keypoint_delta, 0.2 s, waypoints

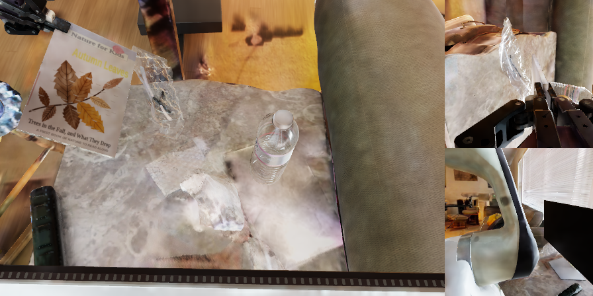R -286 407 456, 83 56 -5, 56 -83 -5, 7. Camera 575, 0 89 46, 100 0 0

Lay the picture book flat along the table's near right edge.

R466552494514482493504491494
